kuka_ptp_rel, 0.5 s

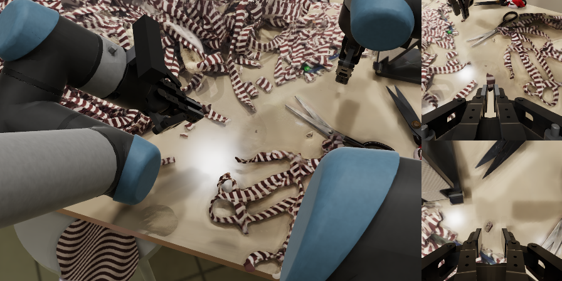R joints -175 -35 52 -107 -90 101, 807 -50 41, -1 0 -100, -99 11 1, 27. L joints -187 -66 119 -170 -123 47, 590 167 111, 31 -60 -74, -89 -46 0, 8. Camera 163 -2 768, 50 16 -85, 31 -95 0

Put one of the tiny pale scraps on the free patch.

R: PTP_REL {A1 0.00, A2 -0.37, A3 -0.69, A4 1.06, A5 0.00, A6 0.00}
R: GRIP(27.5)
L: PTP_REL {A1 0.19, A2 0.59, A3 -0.08, A4 -1.41, A5 -0.61, A6 -0.52}
L: GRIP(0.0)
